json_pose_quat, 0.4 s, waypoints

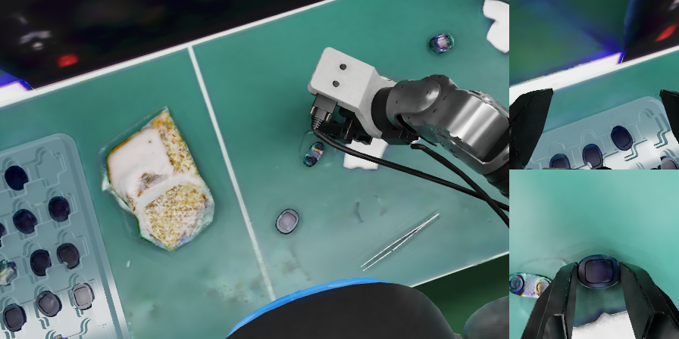R 287 -120 12, 39 45 -80, 75 -66 -1, 31. L 359 279 108, 73 -29 -61, -36 -93 2, 82. Camera 114 28 661, 20 -7 -98, -32 -95 0
{"right": {"position": [0.287, -0.120, 0.012], "rotation": [0.135, -0.866, -0.389, -0.284], "gripper": 0.031}, "left": {"position": [0.359, 0.279, 0.108], "rotation": [0.090, 0.884, -0.157, 0.430], "gripper": 0.082}}

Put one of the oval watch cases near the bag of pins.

{"right": {"position": [0.261, -0.083, 0.054], "rotation": [0.164, -0.809, -0.486, -0.287], "gripper": 0.020}}
